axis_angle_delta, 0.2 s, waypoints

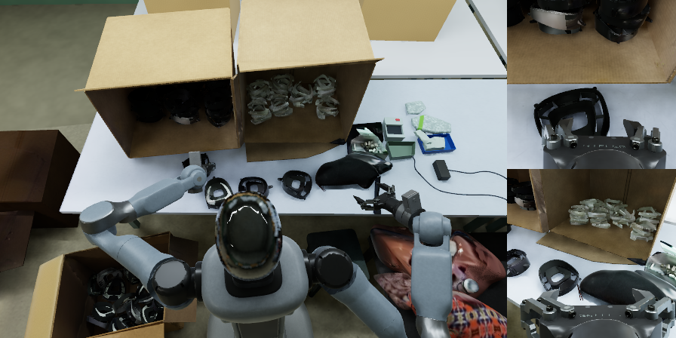R 306 -451 259, 76 30 -57, 38 -92 3, 103. L 615 177 73, 66 -3 -75, -5 -100 0, 74. Camera -189 -1 1303, 52 -4 -85, -11 -99 -2

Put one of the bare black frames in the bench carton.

left position: 0.0 0.0 0.0; rotation: -0.36 -0.89 0.27 0.1; gripper: 7.4
